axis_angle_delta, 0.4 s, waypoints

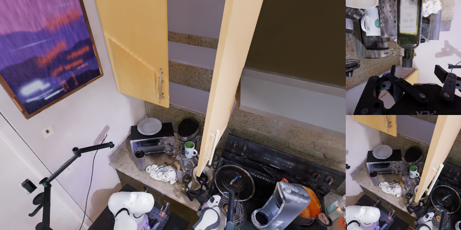R 309 -246 251, 56 83 -8, -83 56 0, 83. Camera -270 -412 1354, 67 36 -66, 47 -88 0

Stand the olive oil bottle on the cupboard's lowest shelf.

position: 0.2 -0.4 -0.4; rotation: -0.22 0.35 -0.91 1.4
